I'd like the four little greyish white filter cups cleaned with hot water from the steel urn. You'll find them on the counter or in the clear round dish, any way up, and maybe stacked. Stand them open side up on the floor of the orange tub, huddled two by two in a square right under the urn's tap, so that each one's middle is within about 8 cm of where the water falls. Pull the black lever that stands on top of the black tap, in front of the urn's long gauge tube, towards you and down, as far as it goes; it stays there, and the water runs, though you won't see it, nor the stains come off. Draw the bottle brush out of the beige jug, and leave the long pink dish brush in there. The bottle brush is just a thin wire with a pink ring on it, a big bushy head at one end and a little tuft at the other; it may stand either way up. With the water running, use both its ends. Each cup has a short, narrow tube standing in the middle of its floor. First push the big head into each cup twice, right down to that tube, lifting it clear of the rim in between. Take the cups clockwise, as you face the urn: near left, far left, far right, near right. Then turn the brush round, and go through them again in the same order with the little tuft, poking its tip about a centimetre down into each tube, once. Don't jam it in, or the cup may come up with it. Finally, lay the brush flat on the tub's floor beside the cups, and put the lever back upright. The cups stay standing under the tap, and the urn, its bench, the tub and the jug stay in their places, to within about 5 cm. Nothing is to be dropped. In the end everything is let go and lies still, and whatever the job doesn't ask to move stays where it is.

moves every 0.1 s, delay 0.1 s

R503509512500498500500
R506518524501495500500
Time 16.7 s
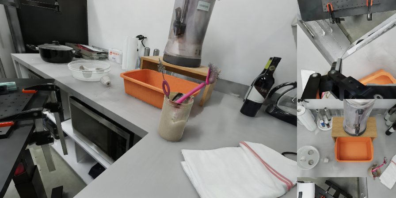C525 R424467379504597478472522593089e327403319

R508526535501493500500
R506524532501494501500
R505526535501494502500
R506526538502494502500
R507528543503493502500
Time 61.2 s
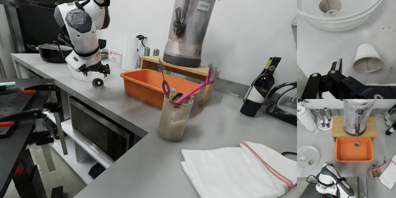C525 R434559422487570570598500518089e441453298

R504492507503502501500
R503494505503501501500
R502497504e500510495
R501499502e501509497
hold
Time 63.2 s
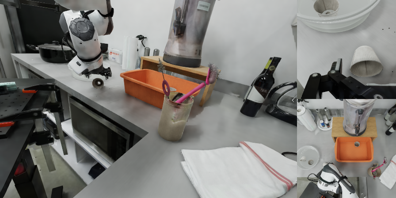C525 R435564425487569571598500517089e443461298

R499514504
R501512505502499500500
R500512505
R500513504e502504504
R499513505502498500500e502504505
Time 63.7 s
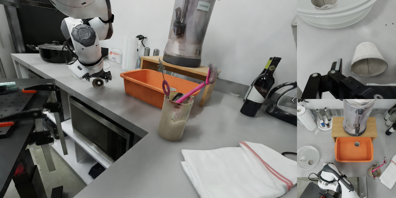C525 R435568426487569571598501518089e444464300

R497509504
R497505504
R499502503
R499502502
R499502501
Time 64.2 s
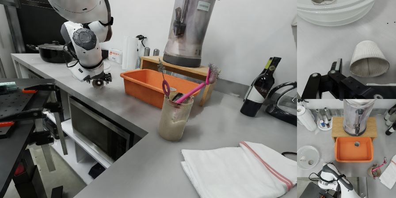C525 R435571427487569571598500519089e445465302

R498502501
R499502500501499500460
R500501499501499500460
R500500499501500500460
R500499499500500500460
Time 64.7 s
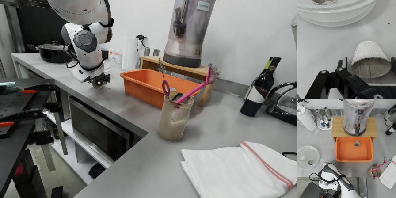C525 R434571427485568572598501520067e445465302

R501499498500500500460
R500499498500501500460
R500499498500500500460
R500499498e500497500
R499499498
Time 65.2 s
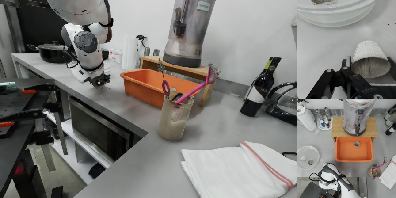C525 R435571428485568572598500520062e445465302

R499499498
R499499498
R499499498
R499499498
R499499498
R499499498
R499499498
R499499499
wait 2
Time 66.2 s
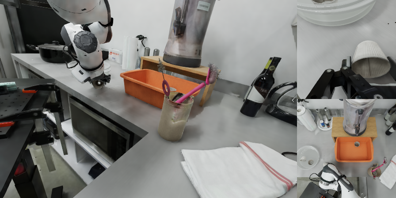C525 R435571427485568572598500520062e444465301

hold
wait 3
R500484501499500499490
R499469501499499499490
R497466502495493494490
R495469500491487490490
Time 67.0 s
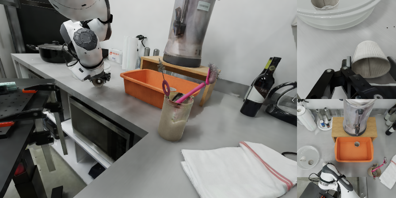C525 R435567428485567572598499520062e444461303

R493478498486482487490
R493483499484479484490
R498483501483478482490
R504480503483478480490
R516475503484479479490
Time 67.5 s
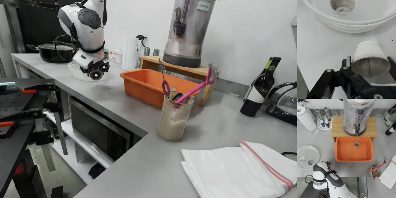C525 R431560428481577561590490542062e439433319

R527469504486481478490
R544458506489482477490e409424565
R557449511491483476490
R566444514494484477490
R571442516496485478490
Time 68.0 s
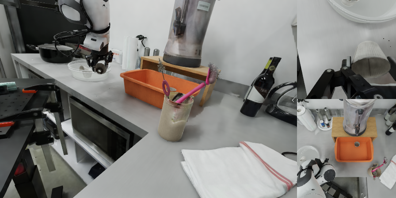C525 R440550428488590542573479565062e413404344

R572444518498485480490
R574448519498484481490
R569461518498484483490
R563472518498485485490
R554482519498486487490
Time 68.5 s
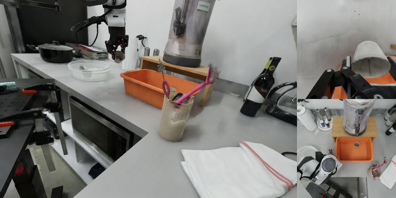C525 R464531428505594534551468580062e397397347

R552493518497485487490
R553502519496484487490
R544507520497486490490
R546518520496486490490
R548526520495484489490
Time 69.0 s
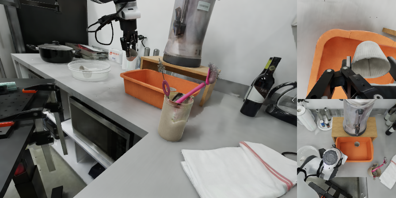C525 R479527427516595527532469590062e400398348

R543526520496486491490
R545530520496485490490
R548533520495484488490
R543530519496486489490
R545533519495485489490
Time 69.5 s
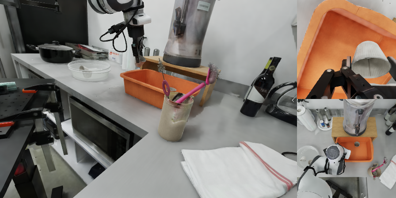C525 R491533426523595520513476596062e408403352

R547535519494484488490
R543531518495485489490
R546534518494484488490
R548537517492482486490
R542533517493484488490
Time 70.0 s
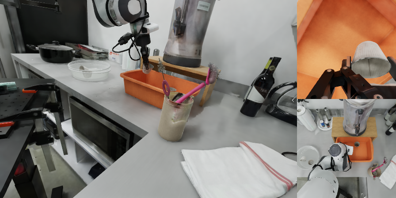C525 R503540426532593516496485599062e415410359

R544536517492483487490
R546538517491481486490
R542534516492483488490
R542538523494485490490
R539540529495486491490
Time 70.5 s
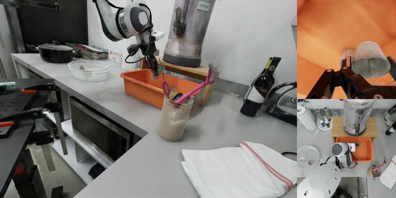C525 R515548425542590511481496598062e420418368

R535537530496487492490
R530538530497489494490
R524537529498491495490
R520534527499492496490
R516529523499492496490
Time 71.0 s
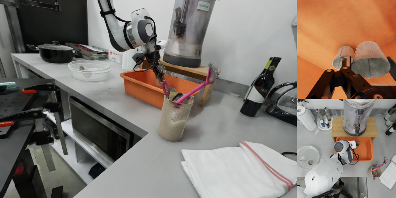C525 R522556430545589511476501597062e425428374

R513527520499493497490
R510526517499493497490
R508526516499493497490
R507526515500494497490
R507526515500494497490
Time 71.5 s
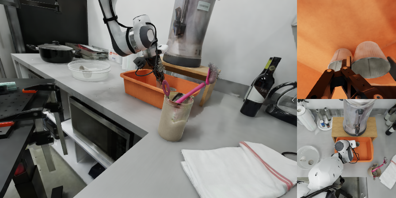C525 R524561432545588511475501597062e427433376

R507526515500494497490
R507524515500494497490
R507521515500494497490
R507519515500495497490
R506517515500495497490
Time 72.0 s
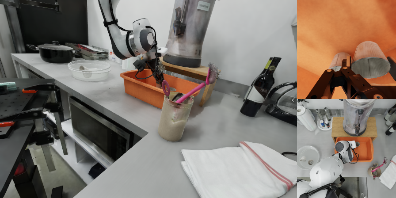C525 R524564432545588511474502596062e427435377

R506516515500495497490
R506516515500495498490
R505517512500496498490
R503516508500497499490
R502514503
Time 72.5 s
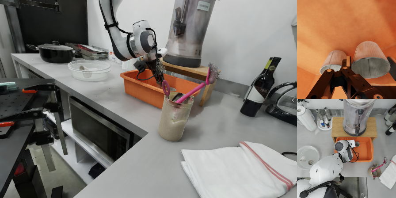C525 R526565435547587513471502596062e427437378

R500509499
R500503498
R498499497
R497499497
R497499497
